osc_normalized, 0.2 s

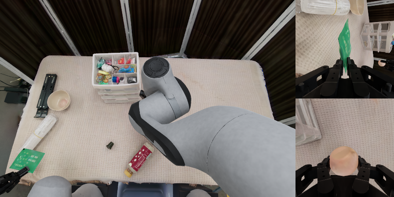R 434 -44 166, 8 -3 -100, -19 -98 2, 49. L 117 499 125, 68 -53 -50, 38 -33 86, 8. Camera 176 -26 847, 37 3 -93, 4 -100 -1

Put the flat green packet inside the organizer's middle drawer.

[0.002, 0.001, -0.001, 0.008, -0.004, 0.001, -0.17, -0.008, 0.000, -0.004, 0.000, 0.000, 0.000, 0.99]
